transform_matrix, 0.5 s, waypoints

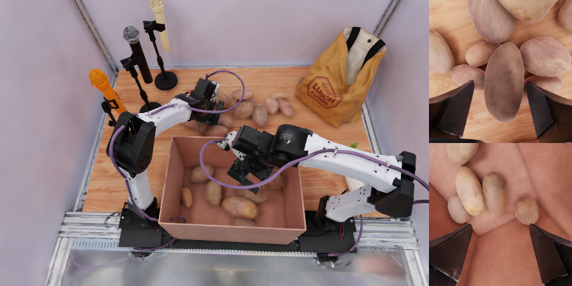R 98 -65 198, 19 28 -94, 85 -52 2, 91. L 390 119 76, 57 -9 -82, -31 -94 -12, 80. Camera -200 15 947, 48 6 -88, 3 -100 -5
right matrix: 0.488 0.851 0.195 0.098 0.804 -0.525 0.281 -0.065 0.341 0.019 -0.940 0.198; gripper: 0.091
left matrix: 0.759 -0.313 0.571 0.390 -0.323 -0.942 -0.088 0.119 0.565 -0.118 -0.817 0.076; gripper: 0.080

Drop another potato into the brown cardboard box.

right matrix: 0.496 0.844 0.205 0.098 0.797 -0.536 0.279 -0.065 0.346 0.025 -0.938 0.198
left matrix: 0.742 -0.338 0.579 0.396 -0.333 -0.936 -0.119 0.113 0.581 -0.104 -0.807 0.068; gripper: 0.079
